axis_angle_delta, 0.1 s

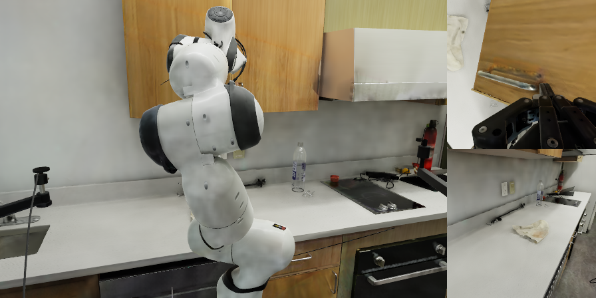R 518 -40 841, 82 -13 -55, 55 -6 83, 1. Camera -676 157 890, 96 -17 -24, -17 -98 0

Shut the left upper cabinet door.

position: 5.0 -1.2 1.4; rotation: 0.29 -0.19 0.94 4.2
